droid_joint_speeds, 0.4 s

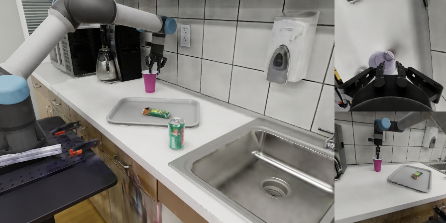R joints -173 -39 52 -94 -87 -69, 748 245 121, -15 4 -99, 96 -24 -16, 36. Camera -69 -855 467, 59 70 -40, 77 -64 0

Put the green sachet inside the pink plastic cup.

[0.00, -0.02, -0.14, 0.16, 0.00, 0.00, 0.58]
